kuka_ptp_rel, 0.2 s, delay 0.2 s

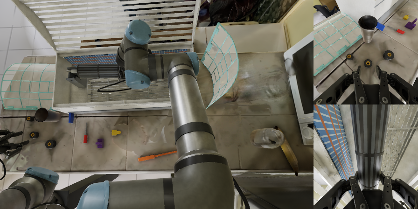R joints 94 -64 95 -122 -66 92, 610 -20 115, -2 39 -92, -100 -4 0, 64. L joints -20 -79 -147 -57 65 120, 314 439 56, 33 -36 -87, -74 -68 0, 53. Camera 295 -217 852, 21 4 -98, 0 -100 -5

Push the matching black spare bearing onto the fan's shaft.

R: GRIP(24.8)
L: PTP_REL {A1 -0.90, A2 -2.25, A3 -0.73, A4 3.43, A5 -0.18, A6 -0.99}
L: GRIP(52.6)
